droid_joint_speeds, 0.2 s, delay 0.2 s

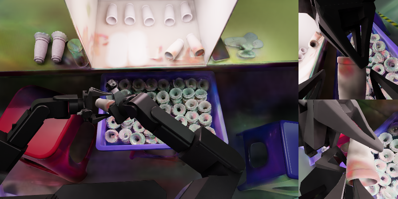R joints -37 37 50 -111 -70 -12 66, 400 -75 28, 21 61 -77, 68 -65 -33, 11. L joints 35 -18 -40 88 -12 -52 10, 431 -60 19, 13 -95 -28, -77 8 -63, 79. Camera 107 -176 750, 42 -5 -91, -5 -100 3

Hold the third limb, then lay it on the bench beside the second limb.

[0.00, 0.00, 0.00, 0.00, 0.00, 0.00, 0.00, 1.00, 0.01, 0.00, 0.00, 0.00, 0.01, 0.01, 0.01, 0.61]
